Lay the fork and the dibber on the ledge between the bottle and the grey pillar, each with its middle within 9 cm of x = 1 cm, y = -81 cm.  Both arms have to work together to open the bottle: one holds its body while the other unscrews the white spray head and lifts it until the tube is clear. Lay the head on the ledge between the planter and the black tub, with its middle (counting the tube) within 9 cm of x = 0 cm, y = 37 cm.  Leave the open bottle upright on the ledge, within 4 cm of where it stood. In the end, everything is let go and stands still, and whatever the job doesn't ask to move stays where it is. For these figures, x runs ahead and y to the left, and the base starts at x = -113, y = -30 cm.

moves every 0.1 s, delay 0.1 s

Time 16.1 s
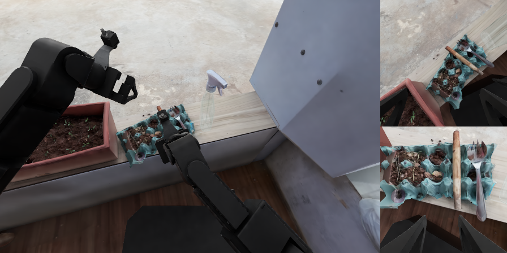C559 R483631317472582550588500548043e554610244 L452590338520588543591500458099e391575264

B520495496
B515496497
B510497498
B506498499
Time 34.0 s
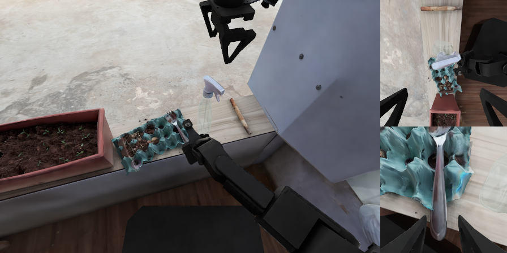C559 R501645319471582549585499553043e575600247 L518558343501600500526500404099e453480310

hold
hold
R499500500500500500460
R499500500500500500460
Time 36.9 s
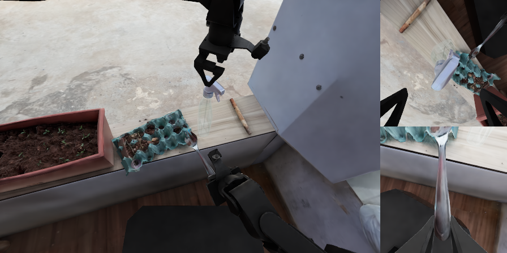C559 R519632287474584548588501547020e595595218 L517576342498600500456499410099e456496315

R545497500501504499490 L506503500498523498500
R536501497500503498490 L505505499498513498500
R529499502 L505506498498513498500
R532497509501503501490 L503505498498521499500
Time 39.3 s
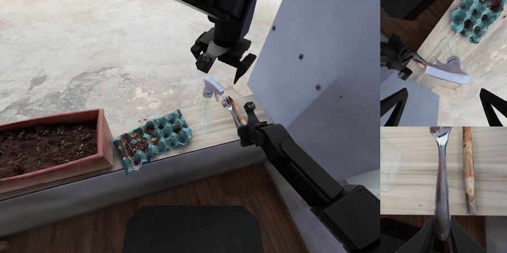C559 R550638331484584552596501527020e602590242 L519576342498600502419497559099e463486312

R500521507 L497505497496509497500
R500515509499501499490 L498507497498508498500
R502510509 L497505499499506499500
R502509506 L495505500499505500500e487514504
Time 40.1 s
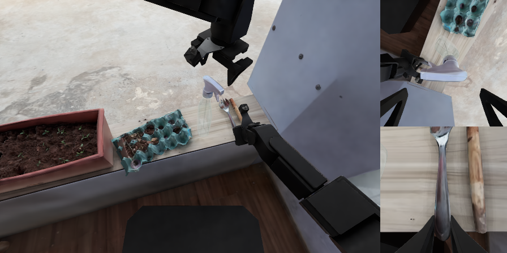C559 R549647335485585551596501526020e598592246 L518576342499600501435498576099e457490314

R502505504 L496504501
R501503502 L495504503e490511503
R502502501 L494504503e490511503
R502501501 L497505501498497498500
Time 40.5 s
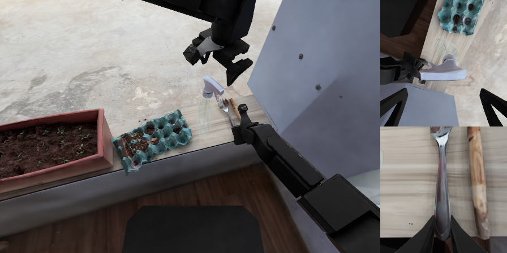C559 R549648336485585551597501526020e597592247 L519576342498600502439497579099e457490314

R502501501 L496505501499498499500
R502501501 L497503501
R502501501 L498502501
hold
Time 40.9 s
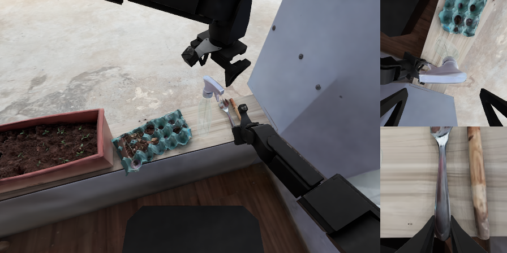C559 R549649336486585551597501526020e597592247 L518577342499600501438499578099e455492314

hold
hold
hold
hold
R500500500500500500530
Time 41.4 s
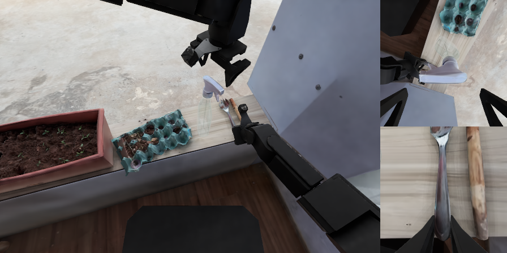C559 R549649336486585551597501526020e597592248 L518577342499600501438499578099e455492314

R500499499500500500530
R501499499500500500526
R500499498500500500507
R502489491507501501500
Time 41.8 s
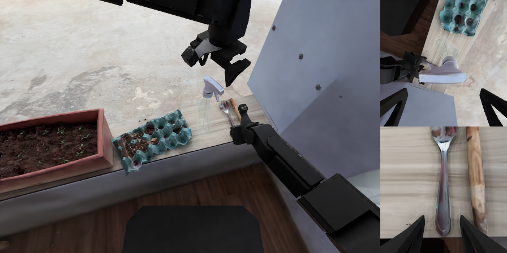C559 R549649336486585551597500526048e597592246 L518577342499600501438499578099e455492314

R504479484514502502500
R498476475516502504500
R501477476516503503500
R494474485518503504500
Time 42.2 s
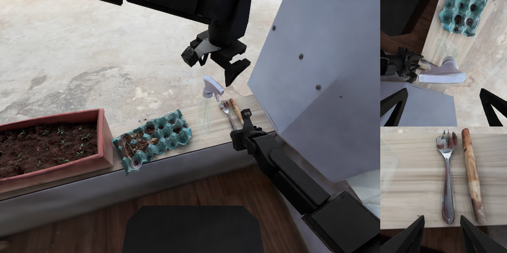C559 R548643331486573566597498523049e598593238 L518577342499600501438499578099e455492314

R488475488518502504500
R481482488517503504500
R472485489516503505500
R465488490515502506500
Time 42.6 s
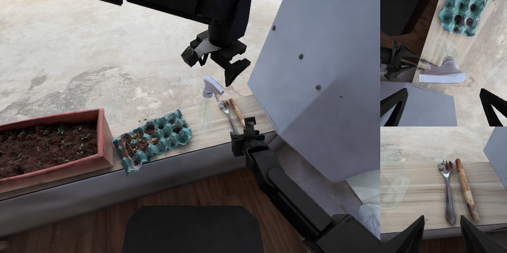C559 R544634329487552585598495518049e595596228 L518577342499600501438499578099e455492314

R465489492516502505500
R465495491515502504500
R465501489513502504500
R470505489511502503500
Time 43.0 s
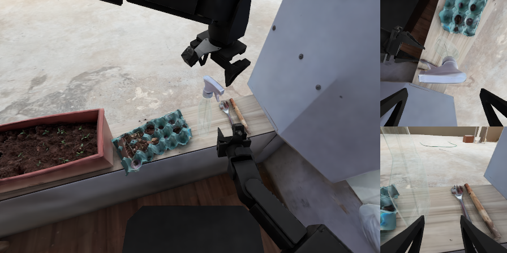C559 R531626328488525596599498513049e583600224 L518577342499600501438499578099e455492314

R475505490509502502500
R480506492507502501500
R488507493
R491508493501501501500
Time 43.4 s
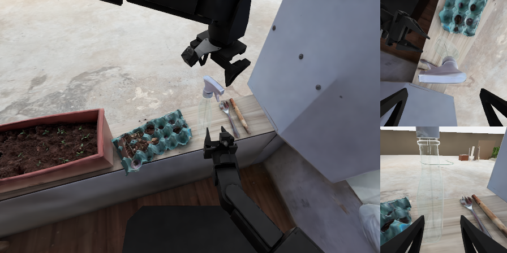C559 R522624327490509599600499510049e573603222 L518577342499600501438499578099e455492314

R492504494503501501500
R489505493502501501500
R490505493502500500500
R492505494502500500500
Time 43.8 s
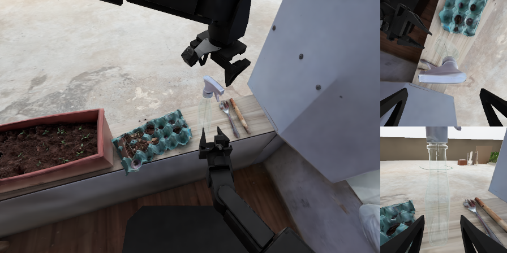C559 R518623327492503600600500508049e569604222 L518577342499600501438499578099e455492314

R493506494502501500500
R492505495502501501500
R492504495
R497505496
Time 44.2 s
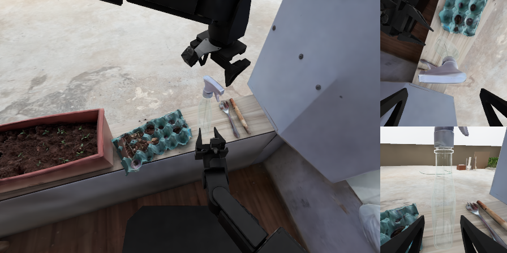C559 R516623326493498600600500507049e566604222 L518577342499600501438499578099e455492314

R499504496
R500505496
R500505496
R500505496
R500504496
R500503497
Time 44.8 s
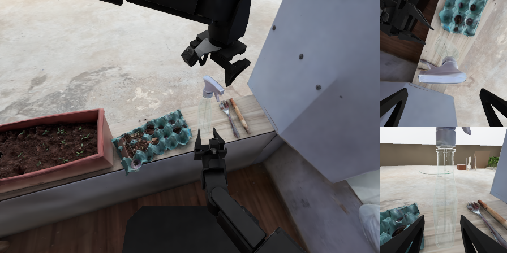C559 R515623326493498600600500507049e566604222 L518577342499600501438499578099e455492314

R500502499
hold
hold
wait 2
R500500500501500500540 L499504499499499500500
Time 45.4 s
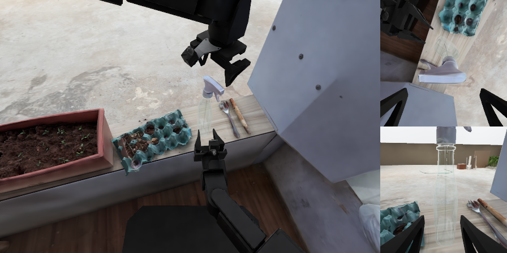C559 R515624325492499600600500508049e566604222 L518577342499600501438499578099e455492314

R500500500501500500540 L499507499
R499503510498501500536 L498511498
R499505519497503500517 L497513498499498499500
R499503528498504500507 L497514499e496514503
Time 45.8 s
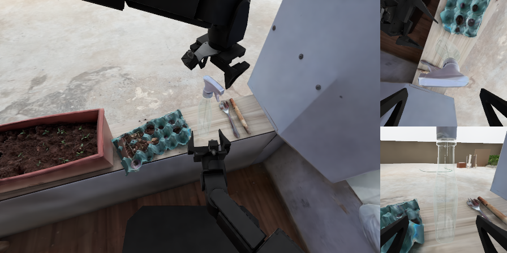C559 R515626326493501600600500507095e565604223 L518579342500600500437500577099e454494315

R499500531498504501500 L496514498
R504501526498505501500 L499511497
R506503520498504500500 L499507499
R504504517498503500500e499499518 L499506501
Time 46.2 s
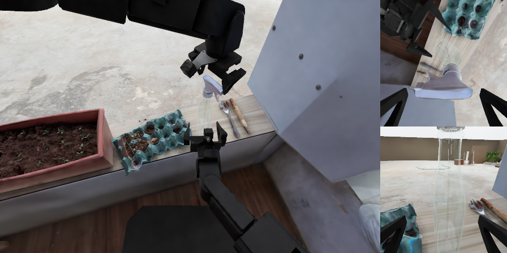C559 R513627335496504600600500504098e561605230 L517584341500600499436501577099e454498316

R505501516499503501500e501499518 L499507500
R501498514500501500500 L499507500
R500499510 L499506500e498509501
R501502509499501500500 L499505500e498509501
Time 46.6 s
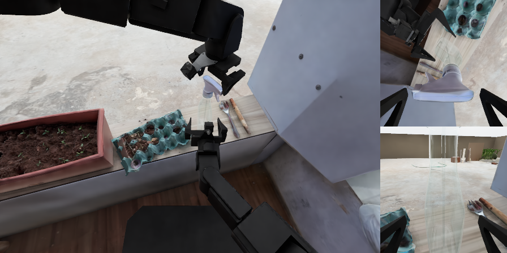C559 R515628340500506600600500500098e560604235 L517586342500600500436500577099e453500316

R501501510 L501506498
R500498512500502501500 L499503500
R501497509e500499512
R500497505e502499509
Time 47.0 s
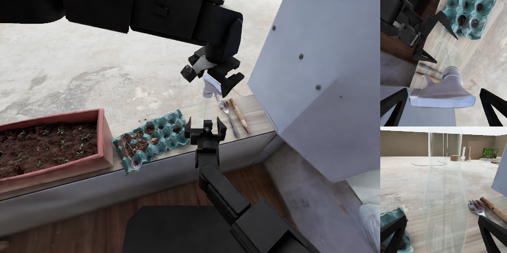C559 R515629342502508600600500498098e559604238 L517587341500600499436501577099e453502316

R499496503
R502498503
R504498503
R504498503
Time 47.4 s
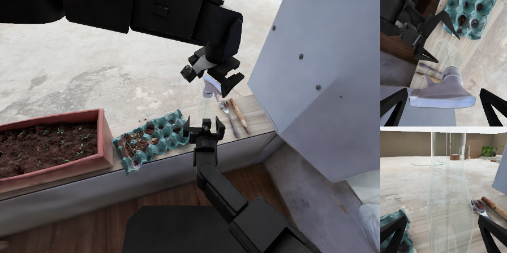C559 R513628342502509600600501498098e559604239 L517587341500600499436501577099e453502316

R503498503
R501498502
hold
hold
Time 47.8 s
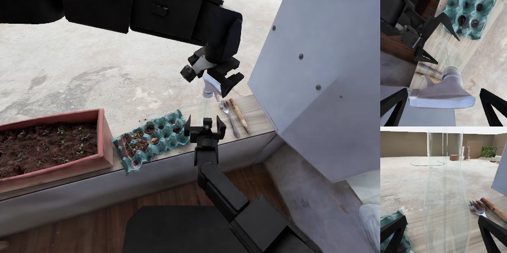C559 R514628343502508600600501498098e560604240 L517587341500600499436501577099e453502316

hold
R500500500500500500460
R500500500500500500460
R500500500500500500460
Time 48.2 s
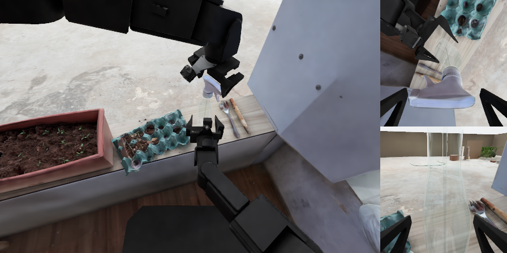C559 R514628343502508600600501498075e560604240 L517587341500600499436501577099e453502316

R500500500500500500460
R500500500500500500460
R500500500500500500460
R500500500500500500460
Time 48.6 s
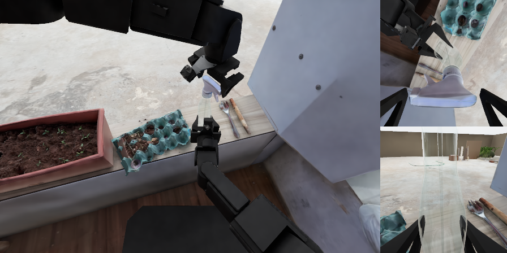C559 R515628343503508600600500497047e560604240 L517587341500600499436501577099e453502316

R500500500500500500460
hold
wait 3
L500500500500500500460
L501500500500500500460
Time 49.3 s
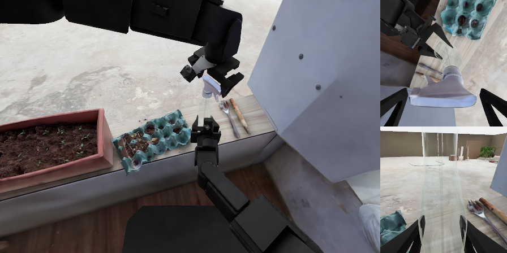C559 R515628343503508600600500497047e560604240 L517588341500600499436501577092e453502316

L500500500500500500460
L500500500500500500460
L500500500500500500460
L500500500500500500460
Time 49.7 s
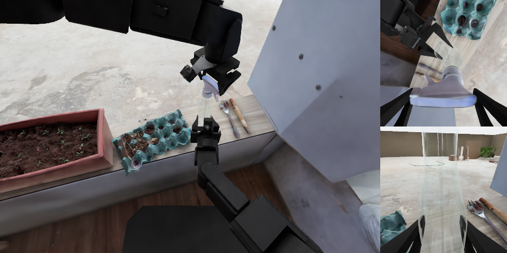C559 R515628343503508600600500497047e560604240 L517588341500600499436501577080e453502316

L501500501500492500490
L502500501500484500490
L503499502500481500490
L505498501500482500490
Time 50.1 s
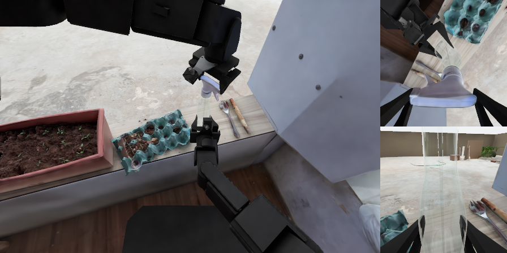C559 R514628343501508600600501499047e560604240 L516588342500600500425500566080e453503316

L505498502500482500490
L505498502500482500490
L505499503500482500490
L505498504500481500490
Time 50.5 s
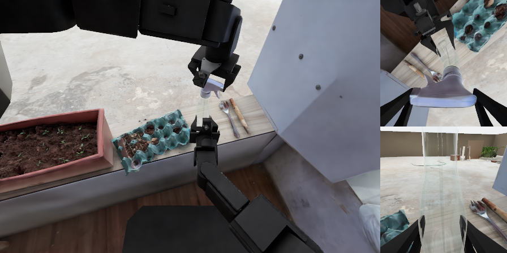C559 R513628343501508600600501499047e560604240 L516588342499600500410500543080e455505317

L505498504500480499490
L505498504500481499490
L505498503500481499490
L504498503500481500490
